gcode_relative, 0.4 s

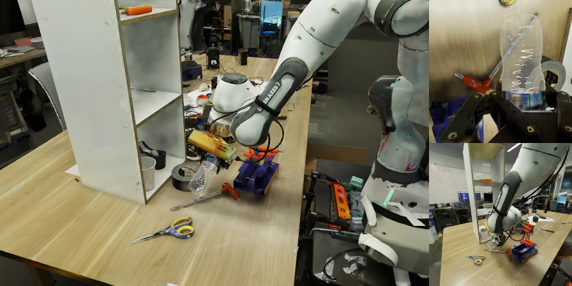R 561 102 145, 25 -9 -96, 96 -9 26, 56. Camera 258 896 726, 29 -82 -50, -94 -34 0

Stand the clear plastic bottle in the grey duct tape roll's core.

G91 G1 X37.9 Y-21.7 Z20.7 A-13.7 B2.3 C2.0 S16.1
